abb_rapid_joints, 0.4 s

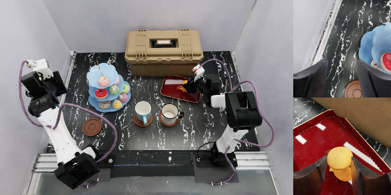R joints 4 101 39 39 -32 -12, 424 -199 76, 75 58 -32, 61 -79 1, 39. L joints 34 60 67 -38 14 8, 277 443 286, 84 27 -48, 31 -95 1, 49. Camera -184 20 947, 51 2 -86, -1 -100 -3
T_ROB_R: MoveAbsJ [4.3,100.7,39.0,38.7,-32.0,-12.0], vmax, fine, tool0;
T_ROB_R: g_MoveTo 39.0;
T_ROB_L: MoveAbsJ [34.3,59.7,66.8,-37.6,14.2,7.8], vmax, fine, tool0;
T_ROB_L: g_MoveTo 49.3;

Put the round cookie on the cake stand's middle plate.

T_ROB_R: MoveAbsJ [4.3,100.7,38.8,39.7,-32.0,-12.1], vmax, fine, tool0;
T_ROB_R: g_MoveTo 31.6;
T_ROB_L: g_MoveTo 50.1;
